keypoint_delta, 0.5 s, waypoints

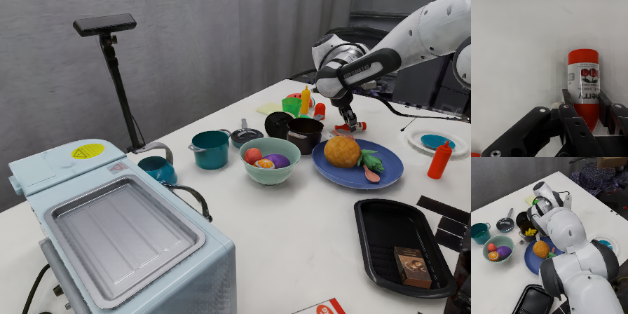R 408 493 968, 44 89 9, 7 6 -100, 29. Camera 512, -1 54 84, 100 3 0

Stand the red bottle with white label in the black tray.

R489456498503502471499498529
